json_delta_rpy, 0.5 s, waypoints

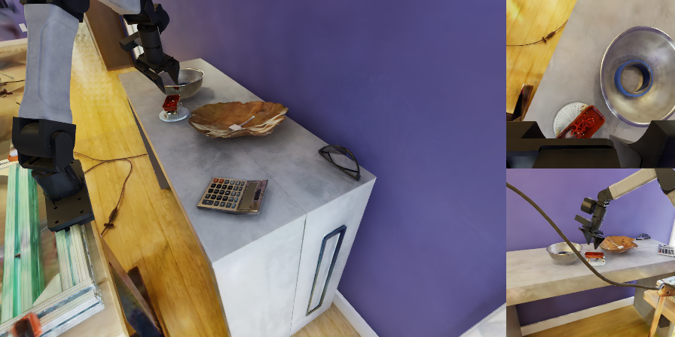R 349 347 98, 7 38 -92, 92 32 21, 54. Camera 118 -530 433, 41 65 -64, 83 -56 -4

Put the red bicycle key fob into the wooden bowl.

{"arm": {"position": {"x": 11.4, "y": -7.9, "z": -9.8}, "rotation": {"roll": -12.7, "pitch": 3.9, "yaw": 34.4}}}
